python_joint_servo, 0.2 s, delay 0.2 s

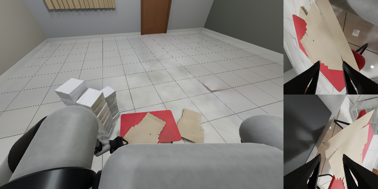R joints 19 41 -59 -92 -80 16 -3, 208 -3 49, 46 48 -75, 61 44 66, 44. L joints 7 58 -39 -93 -91 -25 9, 302 174 100, 27 -61 -74, -24 70 -67, 45. Torso joints 320. Base. Camera 63 60 835, 70 -1 -71, -1 -100 0
right.servo_j([0.335, 0.720, -1.022, -1.613, -1.395, 0.284, -0.048])
right.gripper.move(0.044)
left.servo_j([0.116, 1.013, -0.674, -1.616, -1.591, -0.439, 0.149])
left.gripper.move(0.045)
torso.move(0.320)
base.move(0.000, 0.000, 0.000)

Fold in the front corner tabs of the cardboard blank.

right.servo_j([0.338, 0.695, -1.008, -1.574, -1.401, 0.270, -0.034])
right.gripper.move(0.045)
left.servo_j([0.122, 1.013, -0.674, -1.616, -1.591, -0.444, 0.149])
